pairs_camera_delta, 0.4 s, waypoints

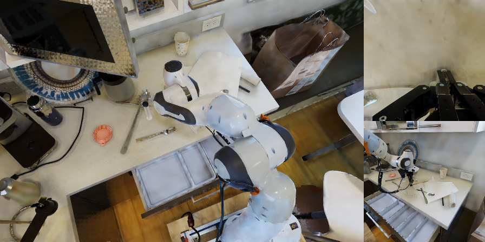R -34 -55 1151, -1 45 89, -100 -5 2, 7. Camera 1030, 0 -43 -90

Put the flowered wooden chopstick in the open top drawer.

position x=-8 y=+5 z=-10 rotation rx=+1.4 ry=+0.2 rz=+0.3 grip=-7
